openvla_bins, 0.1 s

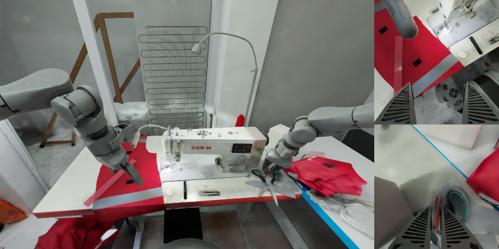R 424 241 796, -1 67 74, 85 40 -35, 22. L -230 203 581, 8 75 65, 90 22 -37, 119. Base. Camera 630, 1 -87 -50

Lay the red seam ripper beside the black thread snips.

129 129 128 128 128 128 47 128 128 128 128 128 128 253 128 128 128
